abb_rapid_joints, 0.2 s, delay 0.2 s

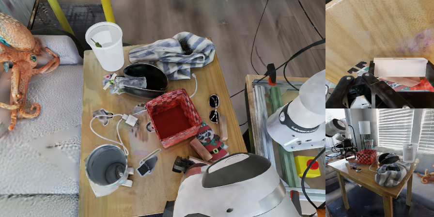R joints -59 -25 95 -127 4 106 136, 365 210 15, -13 -48 -86, 96 -27 1, 74. Camera 461 357 649, 3 -45 -89, -100 -7 0
MoveAbsJ [-58.9,-24.9,94.7,-127.5,4.0,106.1,135.7], vmax, fine, tool0;
g_MoveTo 74.5;

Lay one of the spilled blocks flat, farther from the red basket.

MoveAbsJ [-58.4,-24.7,94.3,-127.5,3.9,105.9,135.8], vmax, fine, tool0;
g_MoveTo 34.9;
